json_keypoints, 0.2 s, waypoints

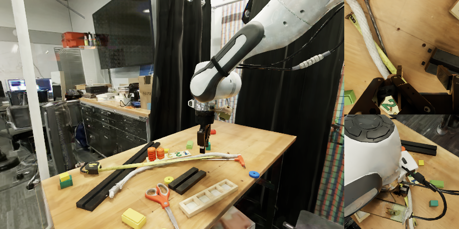R 533 -68 91, 0 0 -100, -41 91 0, 57. Camera 130 478 406, 71 -66 -24, -69 -73 -4
{"arm": {"points": [533.1, -68.5, 211.0, 548.4, -103.2, 90.8, 517.0, -33.0, 91.1]}}

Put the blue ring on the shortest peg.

{"arm": {"points": [487.2, -85.6, 219.9, 497.3, -121.7, 99.7, 475.8, -48.9, 100.0]}}
